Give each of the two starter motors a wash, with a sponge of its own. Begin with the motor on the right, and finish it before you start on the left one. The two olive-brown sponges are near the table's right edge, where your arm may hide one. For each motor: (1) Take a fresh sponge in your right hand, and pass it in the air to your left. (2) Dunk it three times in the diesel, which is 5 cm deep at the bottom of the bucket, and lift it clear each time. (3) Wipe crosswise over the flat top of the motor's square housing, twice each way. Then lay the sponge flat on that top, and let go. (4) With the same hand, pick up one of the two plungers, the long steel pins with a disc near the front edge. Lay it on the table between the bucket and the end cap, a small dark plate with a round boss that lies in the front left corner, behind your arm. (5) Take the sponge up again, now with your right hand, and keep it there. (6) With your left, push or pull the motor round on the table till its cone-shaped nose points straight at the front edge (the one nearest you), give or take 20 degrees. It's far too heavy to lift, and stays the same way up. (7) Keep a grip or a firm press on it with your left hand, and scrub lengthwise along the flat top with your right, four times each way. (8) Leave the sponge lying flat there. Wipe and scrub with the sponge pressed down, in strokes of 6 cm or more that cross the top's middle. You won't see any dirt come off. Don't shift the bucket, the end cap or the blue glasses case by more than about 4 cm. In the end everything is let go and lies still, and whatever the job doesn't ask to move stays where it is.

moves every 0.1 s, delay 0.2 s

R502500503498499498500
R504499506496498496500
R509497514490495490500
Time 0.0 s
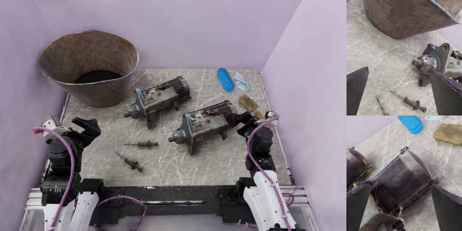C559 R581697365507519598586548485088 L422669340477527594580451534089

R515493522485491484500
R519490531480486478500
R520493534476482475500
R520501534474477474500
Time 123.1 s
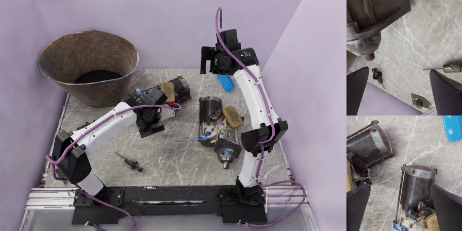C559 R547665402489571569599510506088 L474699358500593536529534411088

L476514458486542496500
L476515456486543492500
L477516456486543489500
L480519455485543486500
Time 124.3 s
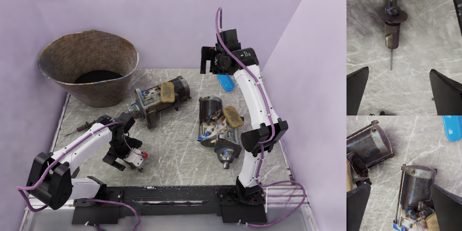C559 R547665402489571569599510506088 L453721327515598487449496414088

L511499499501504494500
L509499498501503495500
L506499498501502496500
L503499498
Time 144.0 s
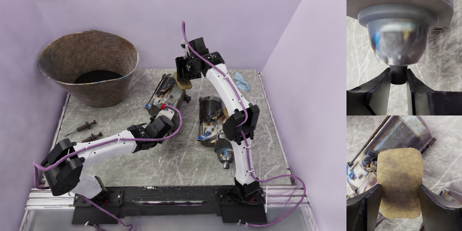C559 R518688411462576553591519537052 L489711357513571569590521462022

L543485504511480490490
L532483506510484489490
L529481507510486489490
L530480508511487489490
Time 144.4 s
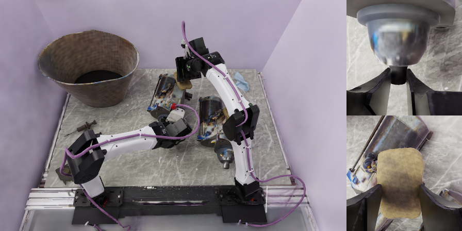C559 R518688411462576553591519537052 L499711356496572570594526478022

L529480508512488490490
L528479508512489490490
L525479508513491490490
L525480508513492490490
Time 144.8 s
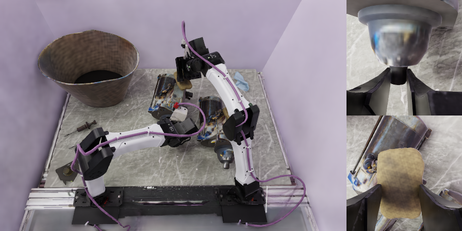C559 R518688411462576553591519537052 L502711356491573568595526485022

L526480508513492490490
L527480509513492490490
L526480509514493490490
L524481509514495490490
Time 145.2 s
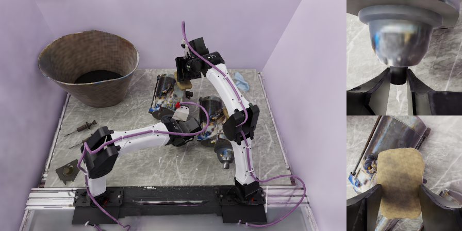C559 R518688411462576553591519537052 L504711356487573567596526490023

L522481509514496490490
L522481509514496490490
L500500500500500500490
hold
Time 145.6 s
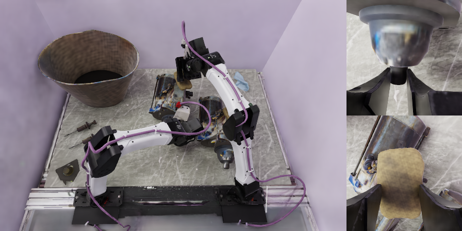C559 R518688411462576553591519537052 L504711356486573567596526491023

hold
L502499501
L502498501
L502498501
L502498501
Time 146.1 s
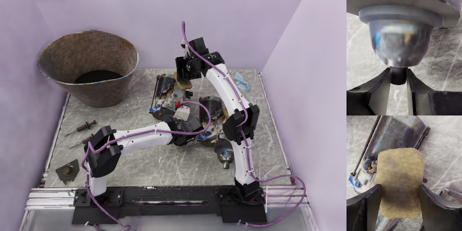C559 R518688411462576553591519537053 L504711356486574566596526491023

L502498501
L502498501
L502498501
L502498501
L502499501
R496507505499498499490 L502498501
R494513511497497499490 L502498501
R492521511498497499490 L502498501
R493529506497497498490 L502498501
R497534495495497497490 L502498501
R495526495497497499490 L502499501
R495525493496497498490 L502498501
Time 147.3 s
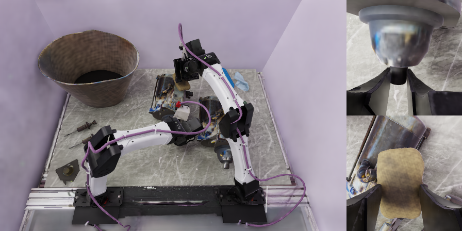C559 R516698414464579549591519537052 L504711356486574566596526491023

R496536488492497496490 L502498501
R494538474489496496490 L502498501
R493539461487495495490 L502498501
R491540439485495495490 L502498501
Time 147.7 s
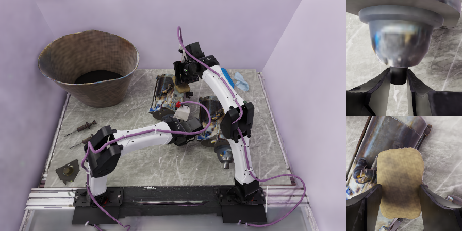C559 R516698414463578550591519537052 L504711356486574566596526491023

R489540420483494494490 L502499501
R488540406480494493490 L502498501
R488542404479494492490 L502498501
R492540435483496492490 L502498501
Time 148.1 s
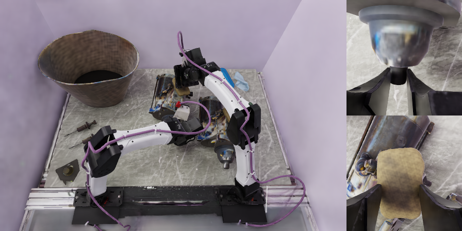C559 R516698407462575554591519538052 L504711356486574566596526491023

R500537464487499493490 L502498501
R507532500489501494490 L502498501
R511528525491502494490 L502498501
R513528544492502495490 L502499501
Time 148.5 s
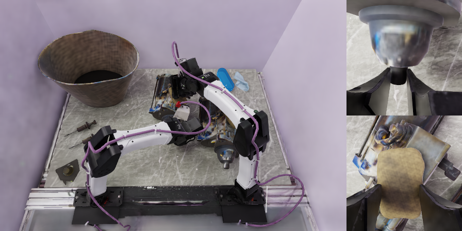C559 R512698395461575553590518540053 L504711356486574566596526491023

R514530558492501496490 L502499501
R518535549491500495490 L502498501
R518536536491499493490 L502498501
R511542494486496493490 L502498501
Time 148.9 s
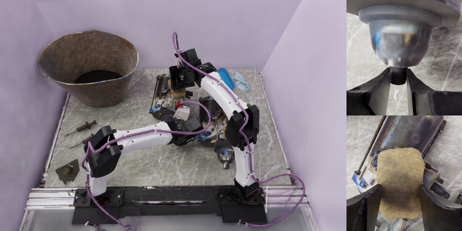C559 R511696409460575554590520539053 L504711356486574566596526491023

R504546461481494492490 L502498501
R502544434481494492490 L502498501
R504543415480495491490 L502498501
R501543404479495490490 L502498501
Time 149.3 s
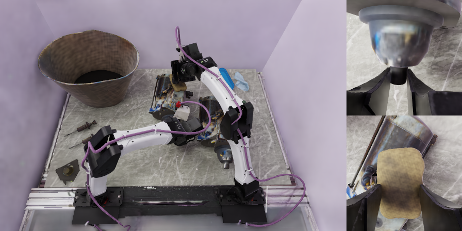C559 R513697414460574554590521539053 L504711356486574566596526491023

R497543402478495490490 L502498501
R497542434482497491490 L502498501
R502537463487500492490 L502498501
R508533499489501493490 L502498501
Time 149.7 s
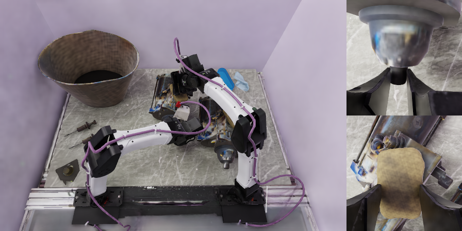C559 R512697396460575553589518541053 L504711356486574566596526491023

R512528524492502494490 L502498501
R514528543492502495490 L502498501
R515530557492501496490 L502498501
R518534550491500495490 L502498501
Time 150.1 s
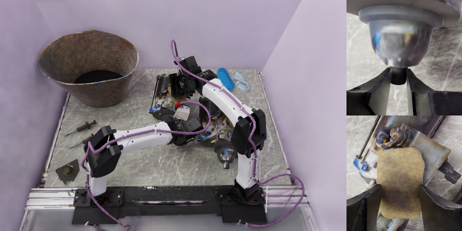C559 R511697398461576552590519540053 L504711356486574566596526491023

R518536536490499493490 L502499501
R511542493485496492490 L502498501
R505546460481494492490 L502498501
R503544432481494492490 L502498501
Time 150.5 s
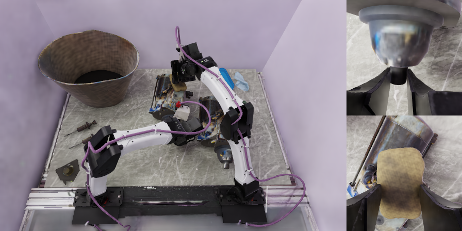C559 R512697416460575553590521538053 L504711356486574566596526491023

R504542414480495491490 L502498501
R501544403479495490490 L502498501
R496545402478495489490 L502498501
R498541434483498491490 L502498501
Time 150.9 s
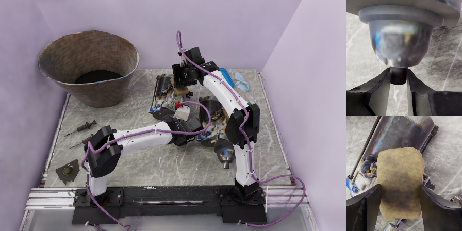C559 R514697407460574554590520540053 L504711356486574566596526491023

R503536462486500492490 L502498501
R508533498489502494490 L502498501
R512528524491502494490 L502498501
R514528544492502495490 L502498501
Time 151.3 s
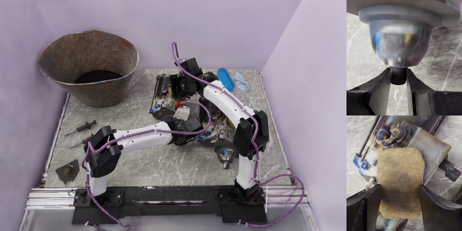C559 R512698395461575553589518541053 L504711356486574566596526491023

R515530559492501496490 L502498501
R519535549491501495490 L502498501
R519536535490500493490 L502498501
R512542493485496492490 L502498501
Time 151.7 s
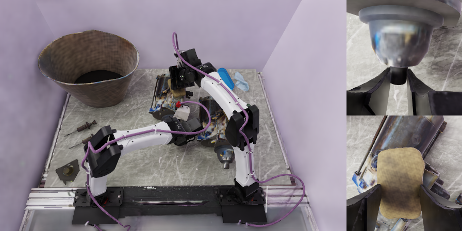C559 R511696409460574554590520539053 L504711356486574566596526491023

R505546461481494492490 L502498501
R503544433481494492490 L502498501
R504542415480495491490 L502498501
R502544402478495489490 L502498501
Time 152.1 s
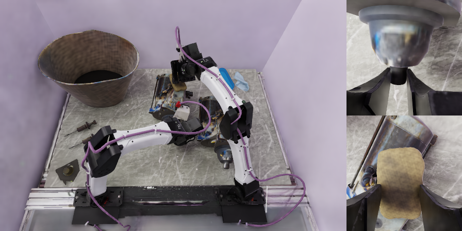C559 R513697415459573555590521539053 L504711356486574566596526491023

R497545401478495489490 L502498501
R498541433483498491490 L502498501
R503537462486500492490 L502498501
R508533499489501493490 L502498501
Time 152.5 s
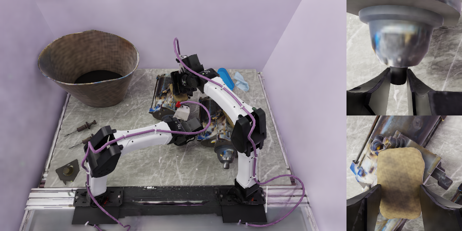C559 R512697398460575553589518541053 L504711356486574566596526491023

R513529525491502494490 L502498501
R515528545492502495490 L502498501
R516530558492501496490 L502498501
R519534549491501495490 L502499501
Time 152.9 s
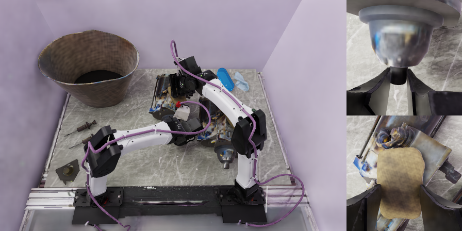C559 R511697398461576552590518541053 L504711356486574566596526491023

R518536534490499493490 L502498501
R514535509490498493490 L502498501
R510531494491498493490 L502498501
R507526479493498494490 L502498501
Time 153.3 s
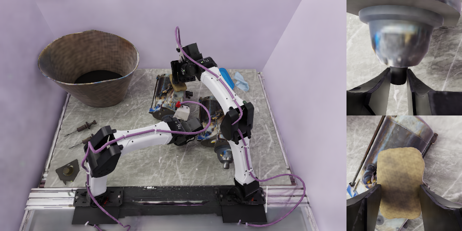C559 R512697415460574554590521538053 L504711356486574566596526491023

R505521469494498495490 L502498501
R505516461495498496490 L502498501
R502513455494498496490 L502498501
R498512458494498496490 L502498501
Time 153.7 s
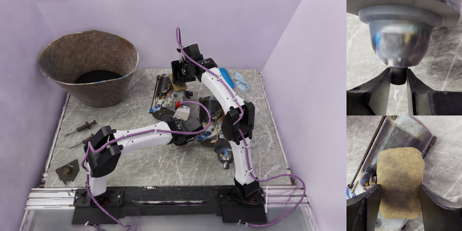C559 R513697415460573555590520539053 L504711356486574566596526491023

R495510465494498497490 L502498501
R496511476494499498490 L502498501
R498510483494499498490 L502498501
R499510486494499498490 L502498501
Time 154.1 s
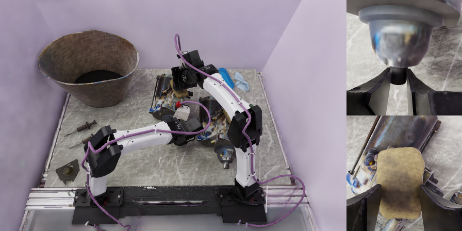C559 R513697406461574555590518540053 L504711356486574566596526491023

R499509486495499498490 L502498501
R499509486495499498490 L502498501
R500509486494499498490 L502498501
R500509486495499498490 L502498501
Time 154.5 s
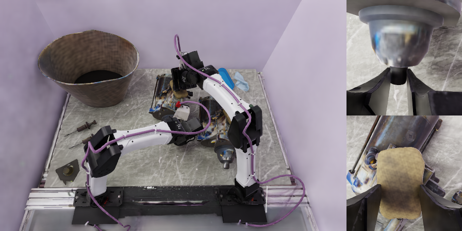C559 R513698406461574555590518540053 L504711356486574566596526491023

R500508487495499498490 L502499501
R500508488495499499490 L502498501
R501508491495499499490 L502498501
R501508493496500499490 L502498501
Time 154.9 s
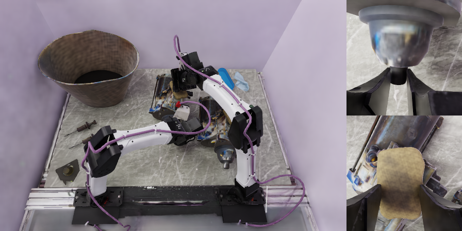C559 R513698404461574554590518540053 L504711356486574566596526491023

R501507494496499499490 L502498501
R501507495497499499490 L502498501
R501506496497499499490 L502498501
R501507496497499499490 L502498501
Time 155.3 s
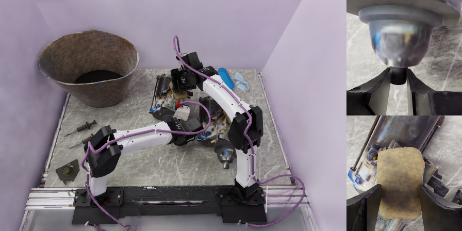C559 R513698404461575554590518539053 L504711356486574566596526491023

R501505496 L502498501
R501504497 L502498501
R501502499499500500490 L502498501503500500509
R501499500 L502498501
R501499501500500500530 L502499501502500500520
R500499501500500500530 L502498501502500500519
R500499501500500500532 L503496505505500500525
R499490512505501503509 L504492511509499499512
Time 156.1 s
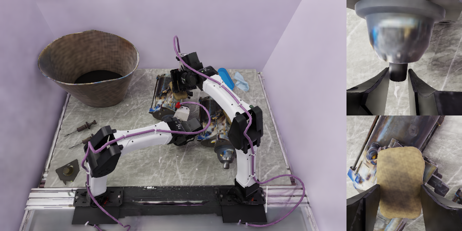C559 R513700400463578550590518539079 L503713353487578561596525488040

R500485521508502504505 L504492513510499500508
R500484524510502505500 L503492513510498500500
R499484523510502505500 L500492513509498500500
R497484522510502505500 L499494511507498501500
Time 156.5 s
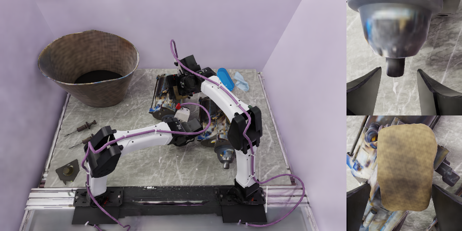C559 R513702397463581546590518540087 L504713353488578561596524488052

R498481519509502504500 L498494507505499501500
R498479515507501503500 L498494502503499501500
R499466508505500502500 L499488493
R499455504504500502500 L501482485
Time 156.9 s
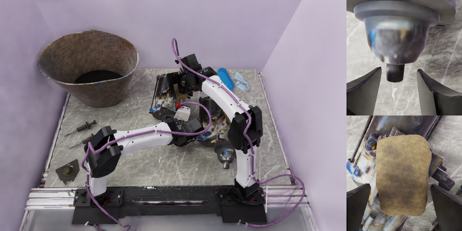C559 R513700401462578550590519540087 L505711355487574566596525491052

R503452499 L501472477
R507456493 L500464474
R519465486496503497500 L484449481502503498529
R529473479494507496500 L469437489503506496529
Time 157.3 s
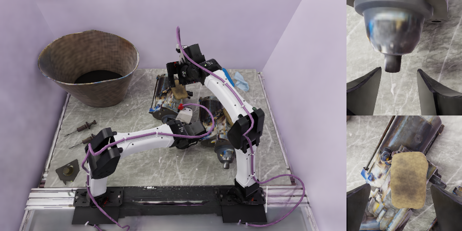C559 R511684404458571556589520541087 L507708351488573567596525490052

R548482472492512496500 L445434499505510493530
R561480468494518497500 L429440505506514492510
R559475469498517498500 L427475509504514495506
R550470474501515499500 L442503511503515495500
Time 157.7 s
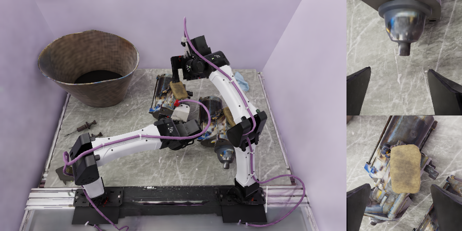C559 R520677399463576554592521534087 L496689348499569572597517485088

R528477485503510499500 L474516506500514498500
R514493492500506498500 L496516503498513499500
R507505494498503497500 L511504503499510498500
R505507495497503497500 L511501501499507497500
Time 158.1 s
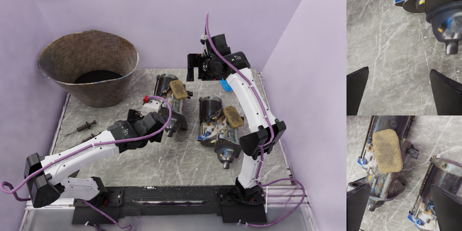C559 R531668394469573561595521524087 L479689350504567574597516480088

R505506496498502497500 L507503499498505498500
R504503496499502497500 L504505498497504499500
R504503497499502498500 L503505498498503499500
R503502497 L501504498
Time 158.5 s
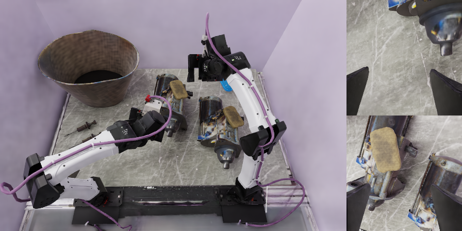C559 R532669394470574560595521522087 L481688351509566574596514475088

R502500498
R501498498
R500496499 L499498501
R500496499 L498498501
